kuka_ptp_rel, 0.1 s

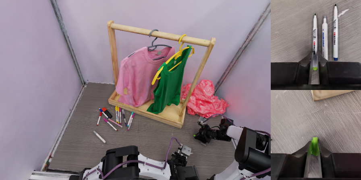R joints -24 101 49 -29 -49 -76, 312 -322 19, 39 65 -65, 85 -53 -3, 13. L joints -85 125 81 -16 -41 -47, 142 -165 19, 69 -31 -65, -42 -91 -1, 9. Camera -104 59 864, 68 4 -73, 7 -100 1

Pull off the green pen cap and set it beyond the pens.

R: PTP_REL {A1 0.04, A2 -0.01, A3 -0.02, A4 0.07, A5 0.01, A6 0.04}
R: GRIP(0.0)
L: GRIP(0.0)
